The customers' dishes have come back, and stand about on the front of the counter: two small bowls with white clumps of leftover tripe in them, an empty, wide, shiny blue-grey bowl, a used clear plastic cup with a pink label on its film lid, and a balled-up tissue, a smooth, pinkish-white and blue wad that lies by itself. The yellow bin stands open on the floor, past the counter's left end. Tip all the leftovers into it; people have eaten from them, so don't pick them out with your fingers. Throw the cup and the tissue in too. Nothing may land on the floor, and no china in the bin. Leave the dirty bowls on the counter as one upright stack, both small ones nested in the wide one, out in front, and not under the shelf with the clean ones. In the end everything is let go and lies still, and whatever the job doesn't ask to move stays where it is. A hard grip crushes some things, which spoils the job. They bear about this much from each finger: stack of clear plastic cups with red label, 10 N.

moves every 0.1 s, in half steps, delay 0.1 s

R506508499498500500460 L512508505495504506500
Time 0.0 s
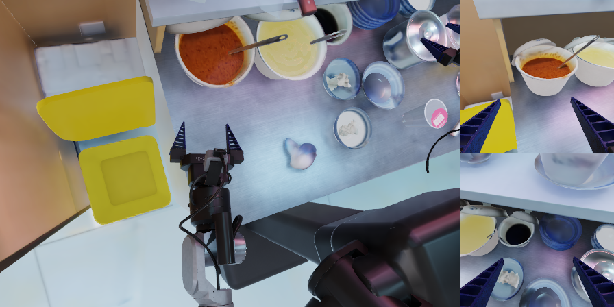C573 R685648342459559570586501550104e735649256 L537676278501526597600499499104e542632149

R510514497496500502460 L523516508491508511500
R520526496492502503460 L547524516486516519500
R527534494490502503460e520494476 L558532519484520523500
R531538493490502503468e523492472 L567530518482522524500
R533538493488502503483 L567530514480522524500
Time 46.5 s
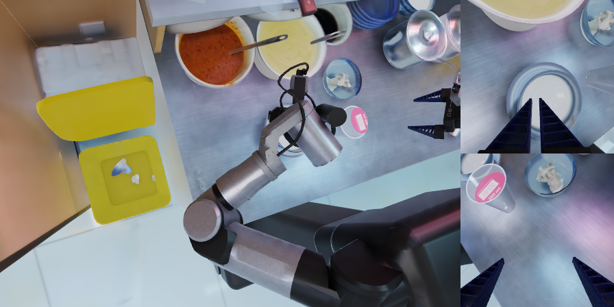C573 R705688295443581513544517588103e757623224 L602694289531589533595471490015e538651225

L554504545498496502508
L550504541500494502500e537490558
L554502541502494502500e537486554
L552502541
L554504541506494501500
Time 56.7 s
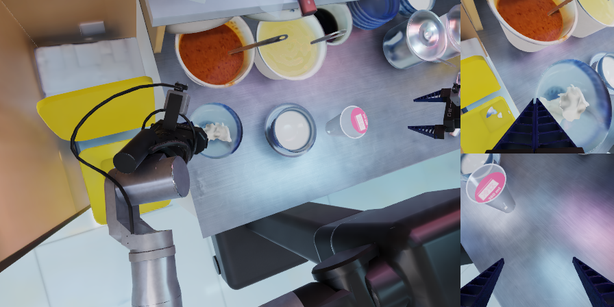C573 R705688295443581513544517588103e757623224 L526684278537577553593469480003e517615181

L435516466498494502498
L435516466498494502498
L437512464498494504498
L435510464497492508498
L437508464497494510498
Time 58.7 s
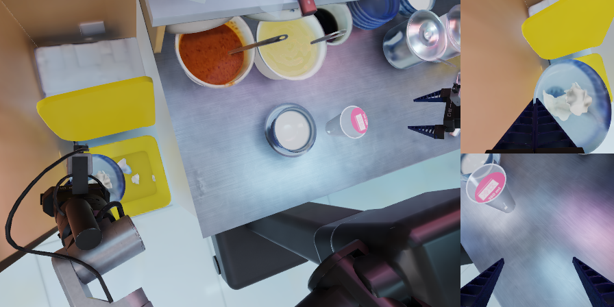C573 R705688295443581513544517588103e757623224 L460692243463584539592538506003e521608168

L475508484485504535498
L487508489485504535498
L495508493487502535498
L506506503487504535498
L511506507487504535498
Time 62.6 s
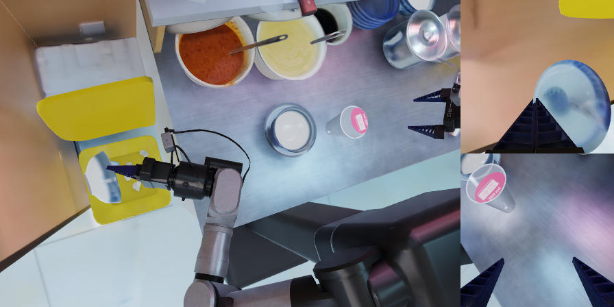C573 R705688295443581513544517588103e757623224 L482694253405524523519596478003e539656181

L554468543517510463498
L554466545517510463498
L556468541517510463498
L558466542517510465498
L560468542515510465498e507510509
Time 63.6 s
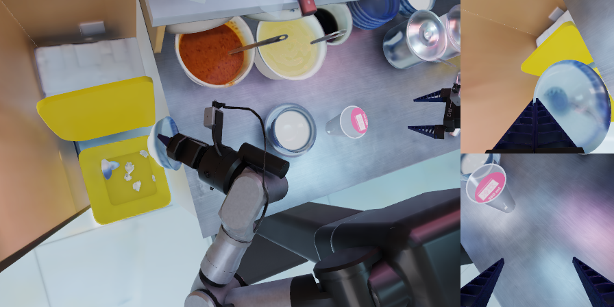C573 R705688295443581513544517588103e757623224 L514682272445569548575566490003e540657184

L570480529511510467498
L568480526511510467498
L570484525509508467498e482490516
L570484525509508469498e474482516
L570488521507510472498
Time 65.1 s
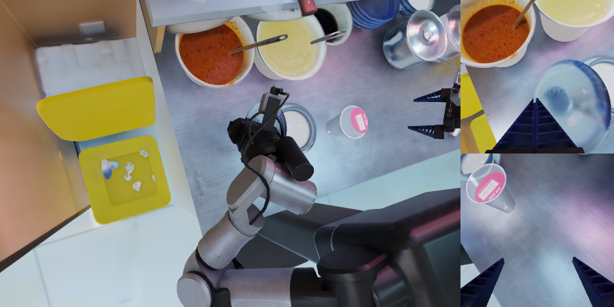C573 R705688295443581513544517588103e757623224 L567680283513580558598499479003e535656194

L577510509496500478498e498500520
L574512507496500480498
L568512506496500480498
L558510505496498484498
L546508506495498487498e504502516
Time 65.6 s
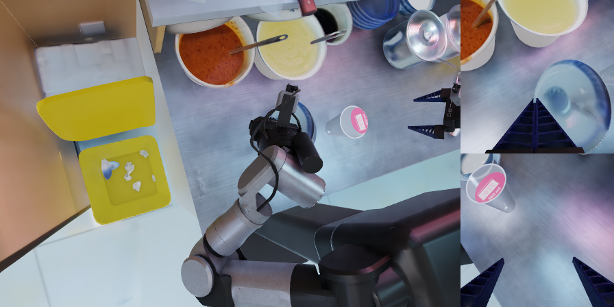C573 R705688295443581513544517588103e757623224 L584683285527578556596481480003e538658199

L538506504497500490498e497496514
L530506503497500492498
L526506502497498492498
L518502504499498494498
L514502503
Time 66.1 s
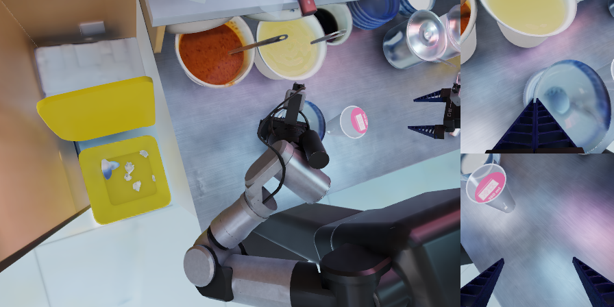C573 R705688295443581513544517588103e757623224 L592684285532578554595473482003e540659202

L516502503500498496498e496496504
L518504502499498494498e496496504
L516502501
L516502503499500494498
L512502501
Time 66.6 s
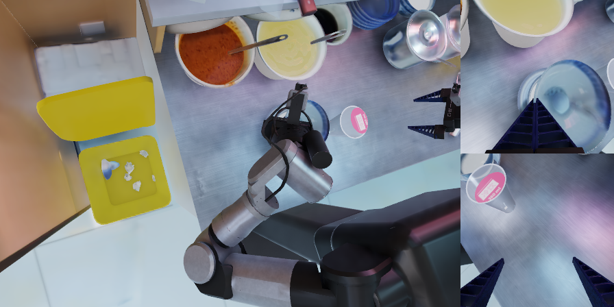C573 R705688295443581513544517588103e757623224 L595685286534577554594471483003e540659203

L508502501
L506500501
L504500500
L504500500
L504500500
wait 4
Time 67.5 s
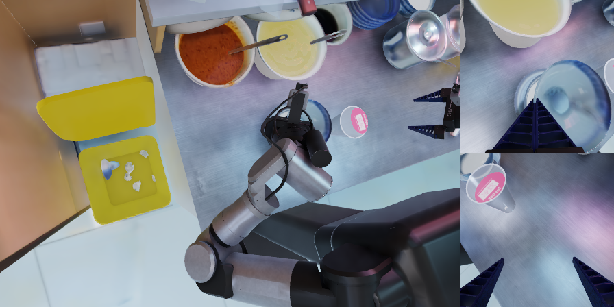C573 R705688295443581513544517588103e757623224 L596685286535577553594469483003e540660203

L502508498
L504516498
L502532498
L502540498498500500498
L500542496
L500534498
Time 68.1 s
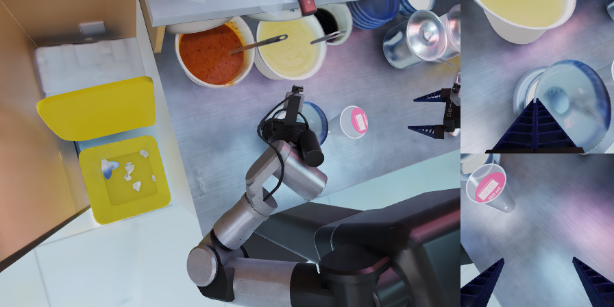C573 R705688295443581513544517588103e757623224 L597691286535577553593469483003e542661200

L500528498
L500516498
L500512500
L500512500
L498516500
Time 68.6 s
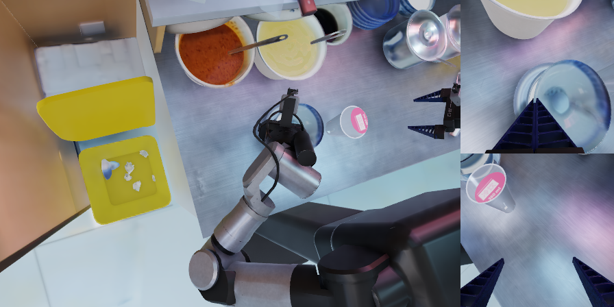C573 R705688295443581513544517588103e757623224 L597697286535577553593468483003e543662197

L498516500
L500516500
L500514498
L500508498500500500514
L500502500500500500511
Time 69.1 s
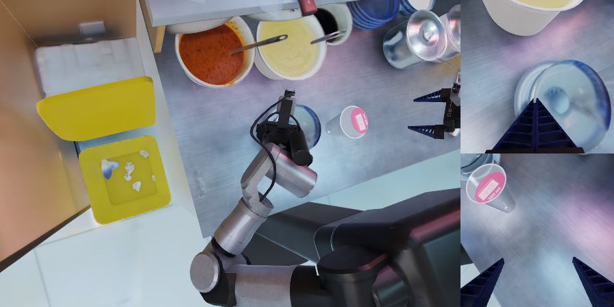C573 R705688295443581513544517588103e757623224 L597700285536577553593468484005e544663195

L500500500500500502507
hold
hold
hold
hold
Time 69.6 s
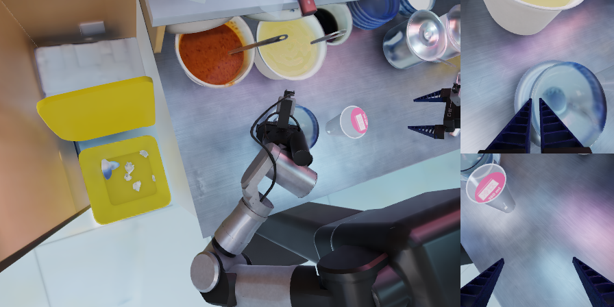C573 R705688295443581513544517588103e757623224 L597700285535577553594469484013e544663196

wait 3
L495462489500502500500
L490424479500504500500
L510428497506516501500
L533456511506526501500
L551480515506532499500
L557496515506534501500
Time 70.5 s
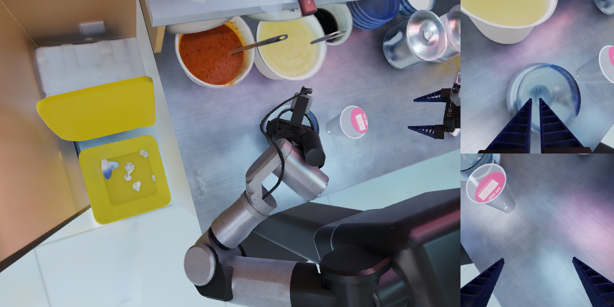C573 R705688295443581513544517588103e757623224 L601688284542576549590469470013e540660202

L566500508508534499540
L568500502510534499540
L567502494512534501540
L567502490514534501540
L568504486516530501540
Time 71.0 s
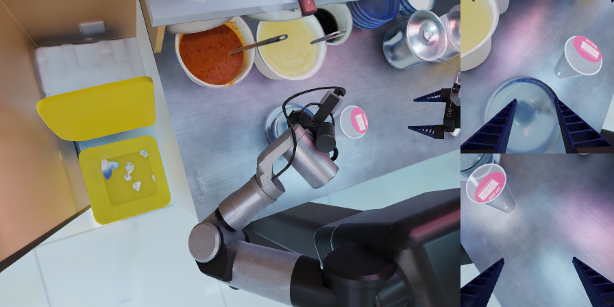C573 R705688295443581513544517588103e757623224 L618687284556572541576475440065e542660211

L566506484518528502525
L541504488510518501509
L535502491512514501500
L541504494516516501500
L545504486514518501500
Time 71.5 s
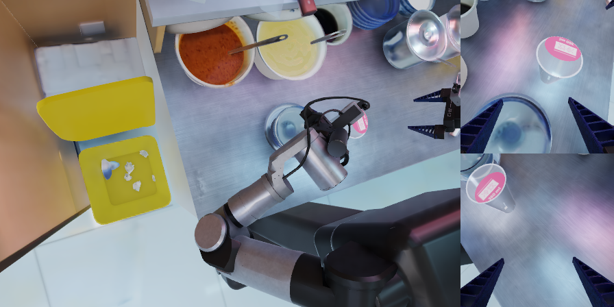C573 R705688295443581513544517588103e757623224 L632688282563567539561487422097e546662213

L525502490508510501500
L520502496508508501500
L522502498508508501500
L522504496508508501500
L516504499506506503500
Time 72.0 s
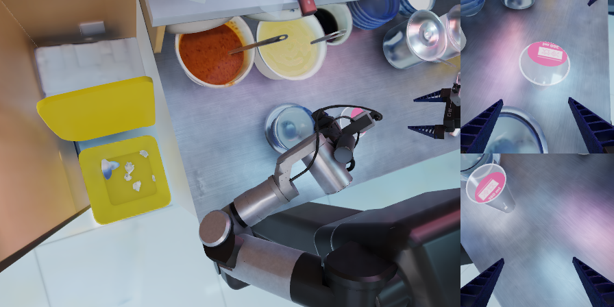C573 R705688295443581513544517588103e757623224 L638688280566565538555494417097e548664213

L514506499504504502500
L512506501506504503500
L512508499506504503500
L512508499504504500500
L508506501
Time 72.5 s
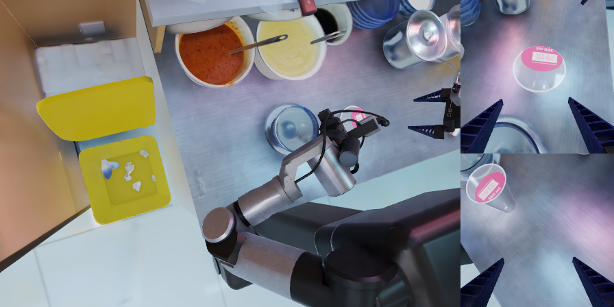C573 R705688295443581513544517588103e757623224 L642689280566564539551500414097e550664214

L502506502
L500506500
L498506500
L498506502
L498504502
hold
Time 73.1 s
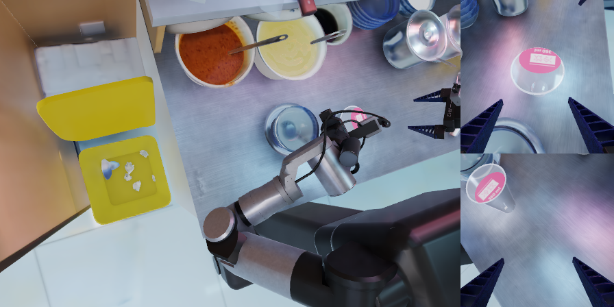C573 R705688295443581513544517588103e757623224 L642689280567564539550500414097e550665214

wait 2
L508508503
L518514506
L535528513500502502500
L548540521
L537530515
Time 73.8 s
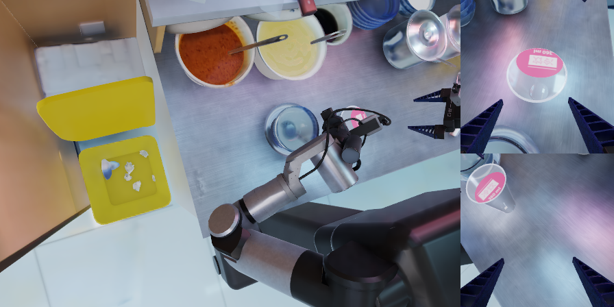C573 R705688295443581513544517588103e757623224 L647693282566564539550500414097e554666216

L533532515
L542540526
L533532517
L519522512
L517516512
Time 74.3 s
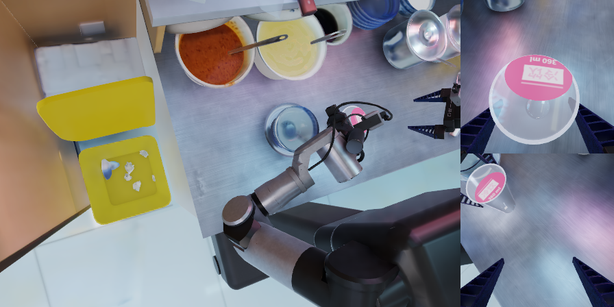C573 R705688295443581513544517588103e757623224 L656702287566564538550500414097e562669219

L511510507500500500495
L504502502500500500495e497496510
L502498502500500500495e495496510
L500498500500500502495
L500500500500500500495
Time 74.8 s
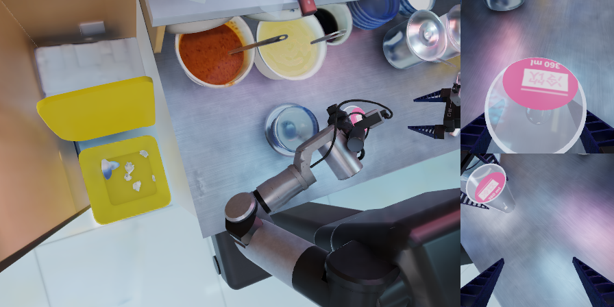C573 R705688295443581513544517588103e757623224 L657703288566565538550500414091e563669220

L502498500502500500495
L502498498500500500495
L500500498500500500495
L500498498500500500495
L500498498500500500495
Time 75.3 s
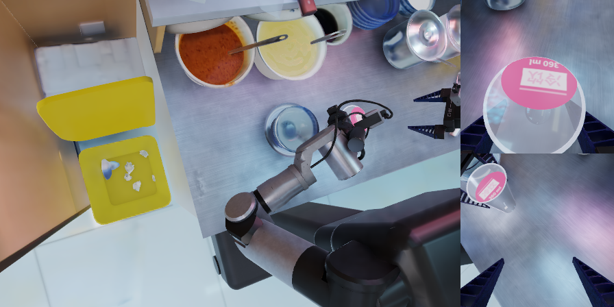C573 R705688295443581513544517588103e757623224 L657703288566565539551500414086e563668221

L500474500500500500509
L502452500
L504418504
L504404502
L504426504e492478541
